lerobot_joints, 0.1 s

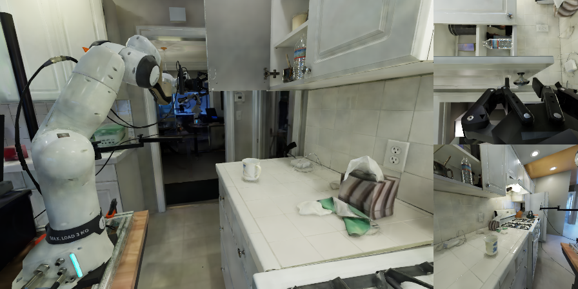R joints 33 31 45 -80 -109 72 13, 526 489 500, 88 -48 0, -1 -1 -100, 50. Camera 286 -521 382, 23 95 -22, 97 -24 -4
{"j1.pos": 33.4, "j2.pos": 30.7, "j3.pos": 45.5, "j4.pos": -80.3, "j5.pos": -108.9, "j6.pos": 72.2, "j7.pos": 12.8, "grip.pos": 56}

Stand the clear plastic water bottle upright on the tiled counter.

{"j1.pos": 33.4, "j2.pos": 30.5, "j3.pos": 45.4, "j4.pos": -80.6, "j5.pos": -108.8, "j6.pos": 71.6, "j7.pos": 13.0, "grip.pos": 56}
